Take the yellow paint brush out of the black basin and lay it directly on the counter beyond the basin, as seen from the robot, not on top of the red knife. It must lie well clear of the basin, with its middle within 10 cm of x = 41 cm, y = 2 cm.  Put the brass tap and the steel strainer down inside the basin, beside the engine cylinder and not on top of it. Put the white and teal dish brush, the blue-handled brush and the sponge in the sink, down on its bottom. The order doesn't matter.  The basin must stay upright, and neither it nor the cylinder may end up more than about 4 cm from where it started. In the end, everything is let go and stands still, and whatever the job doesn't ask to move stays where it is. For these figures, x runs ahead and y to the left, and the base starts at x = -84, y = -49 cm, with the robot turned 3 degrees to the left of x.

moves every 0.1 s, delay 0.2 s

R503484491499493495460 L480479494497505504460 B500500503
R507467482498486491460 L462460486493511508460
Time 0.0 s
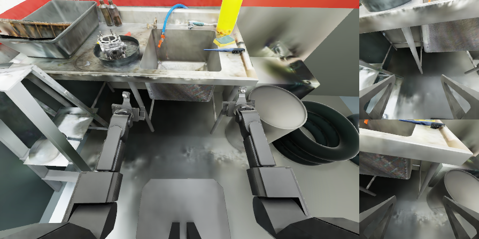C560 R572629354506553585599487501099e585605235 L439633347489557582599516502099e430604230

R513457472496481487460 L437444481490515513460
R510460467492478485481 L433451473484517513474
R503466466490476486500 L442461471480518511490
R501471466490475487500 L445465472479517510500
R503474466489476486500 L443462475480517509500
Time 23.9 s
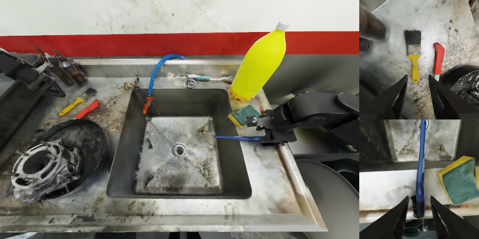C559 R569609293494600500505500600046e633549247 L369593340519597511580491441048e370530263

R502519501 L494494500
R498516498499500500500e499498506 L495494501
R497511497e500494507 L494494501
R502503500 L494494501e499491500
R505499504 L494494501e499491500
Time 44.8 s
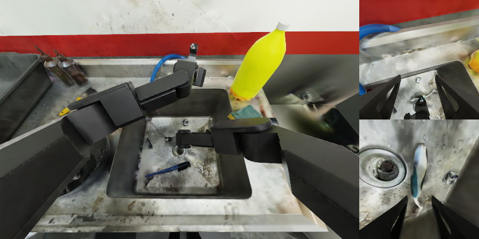C559 R504672320515592536496464593050e556575292 L508595362517574566597500475075e434564299

R523419495496490501500e560460512
R531428498495490500540e556459506
R534436496493491500540
R543438503495490499533
R546440506495490499513
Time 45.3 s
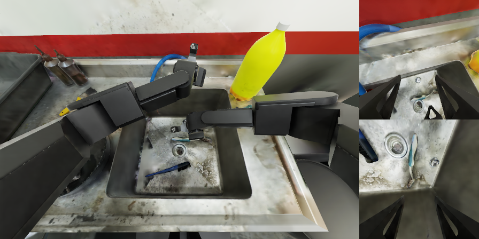C559 R519636318512595528482475595083e583554299 L508595362517574566597500475075e434564299

R551444504493490499505
R551447503493489499500
R552447502494491499500
R551448500494492499500
R547453497494492499500 L498526495498495501495
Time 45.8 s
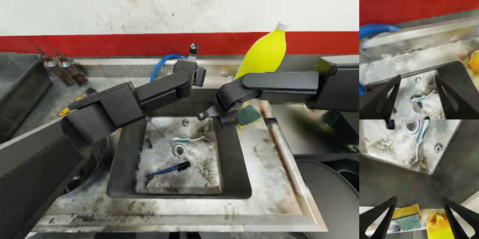C559 R544608321511598517464488592096e605529295 L508595362517574566597500475075e435566298

R544456496495493499500 L498551489495490502495
R530472493495495499500 L497577480492488503500
R518485491496496499500 L495581480494487503500
R506498491497497500500 L489578486496492503500
R502502494 L486576491497498503500
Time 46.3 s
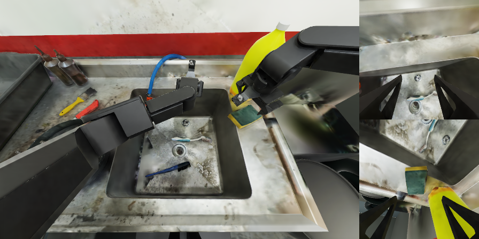C559 R561590320511599510453496588096e617513286 L507618357506576565600501490070e440575292

R502502495 L478573498498504503500e500524474
R502502495 L475574501498508504500e498517480
R502502495 L475572500498514504500
R502502495 L476569500497520503500
R501502495 L478554502499522502500
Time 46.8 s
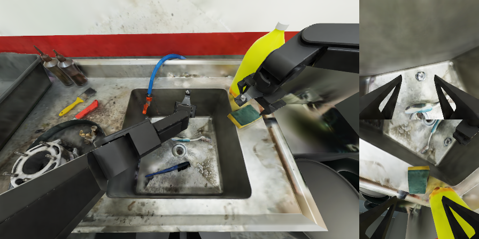C559 R561590320510599509452497588096e617512286 L504653355514576563596504474070e443586282

R500502497 L477545503500522503500
R500501498 L491518507502518500500
L504499509503512497500
L515490505503508496500
L508493505502503499500
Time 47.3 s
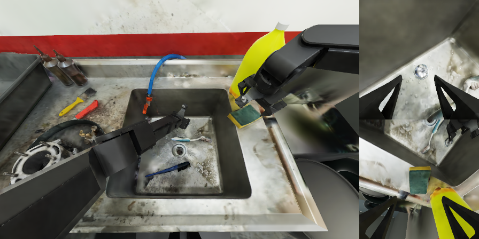C559 R562590319510599509452497588096e618512286 L503671352540574554581499441070e444584283

L501495506
L498495507
L499495506
L500494506
L500495506
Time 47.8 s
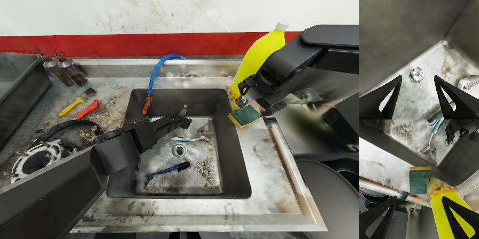C559 R562590319510599508452497588096e618512286 L505670352542573554580499440070e445584284

L500496504
hold
hold
hold
L490511501499499503500
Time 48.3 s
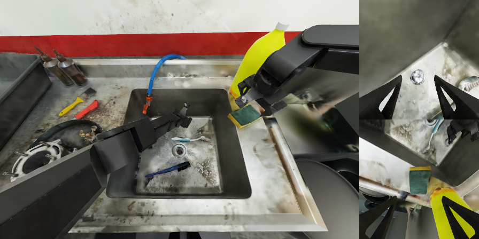C559 R562590319510599508452497588096e618512286 L506669354542573554579500439070e447583285

L480523501497498506500
L473529502497497508500
L486525502499501505500
L499515502500505502500
L500509502499502503500
L496509502e511504503
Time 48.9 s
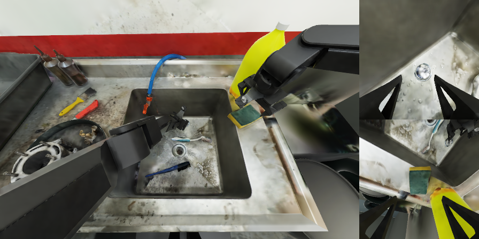C559 R561590318510599508452498588096e618513286 L501678353539576552578503437070e456581288

R501502502 L502510501501502499500e509507502
R501502501 L504511500
R501501502 L508507500
R501501502 L513504501501502497500
R501501501 L512505501500502497500
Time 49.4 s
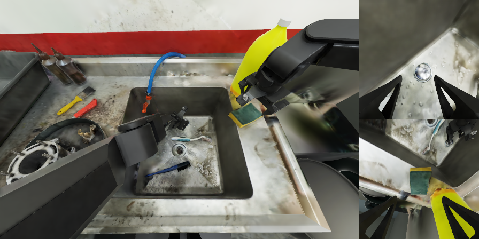C560 R567592320510599508453498588096e623515286 L507683356541576551575503434070e466584292

L516503501501503497500
L514504502501502497500
R500502500 L512503500
L510503502
L507504502e507505502
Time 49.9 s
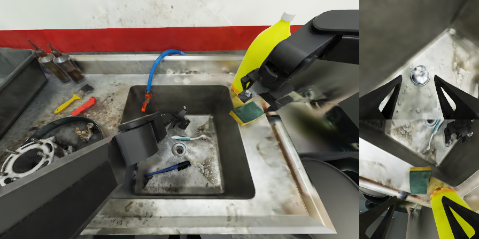C560 R567586317510599508453498588096e623510283 L510679353544574550574501433070e467580289

L507505503
L504507502
R500503499 L502509501
R500502499 L501508501
L503507502
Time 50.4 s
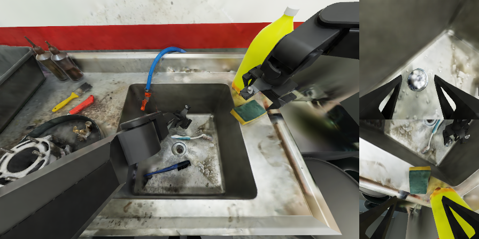C560 R568580316510599508453498588096e624505281 L513674352545574550573501432070e470576288

L504508502
L504508502
L502509502
R500502500 L501508503500498498500
L501505502
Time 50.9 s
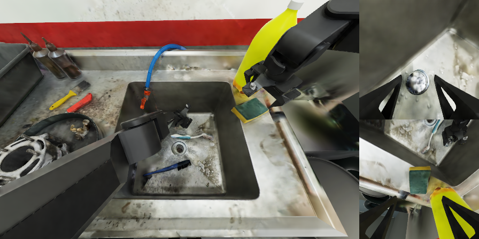C560 R568579318510599508452497588096e625505284 L514675355545574550574501432070e471578290

L501503501
L501502499e504500500
L494504499e506499500
L490508497500503506500
L495503500
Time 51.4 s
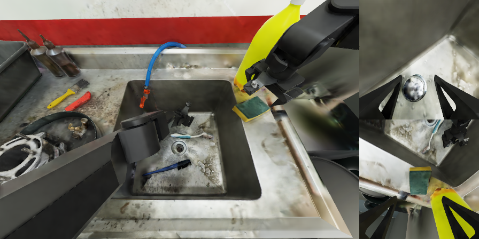C560 R566579319510599508452497588096e623506284 L514676356546572551575499434070e469579291

L497501501
L495502501
L495502500
L498502500
L502502498e505501499
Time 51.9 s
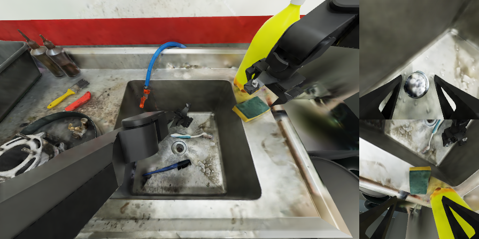C560 R566579319510599508452497588096e623505284 L512676357545573552576500435070e469579291

L501503498
L506500499
L508500498e505501499
L503501499
L502501500
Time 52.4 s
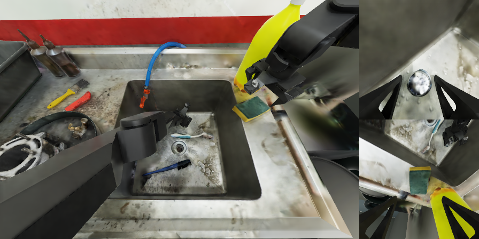C560 R566579319510599508452497588096e623505284 L512676356545573551575500434070e469579291

hold
hold
L499501500500500500460
L499501500500500500460
L500501499500500499460
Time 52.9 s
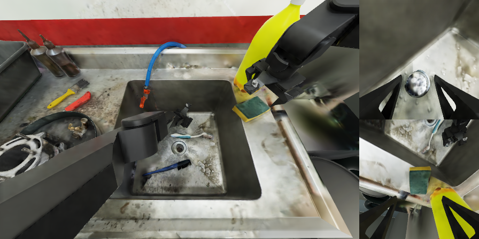C560 R566579319510599508452497588096e623505284 L513676356545574551575500434057e469579291

L496503500500500500460
L495503500500500501460
L493504501500499502460e498502500
L502501499
hold
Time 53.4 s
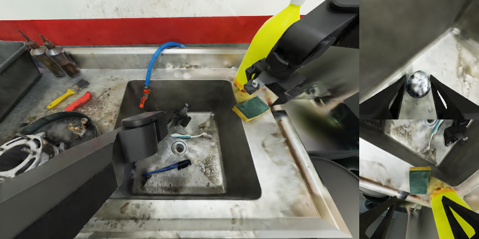C560 R566579319510599508452497588096e623505284 L513676356545574551574501433051e469579291

L498502500e499502500
L503501498e497502500
L503500498e499502500
L496507496502506506490
L496502501
